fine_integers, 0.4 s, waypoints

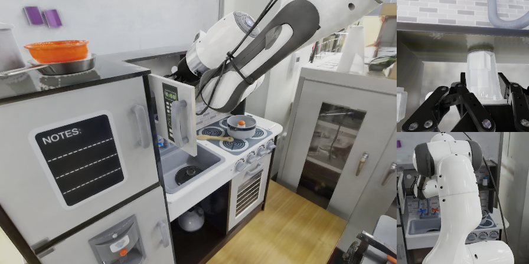R 815 67 254, 84 6 -55, -8 100 0, 50. Camera 238 455 458, 65 -58 -49, -68 -74 -3
81527,6675,25367,-808,21473,462,5044

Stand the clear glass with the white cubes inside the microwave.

81857,6838,25043,-829,21365,468,1013
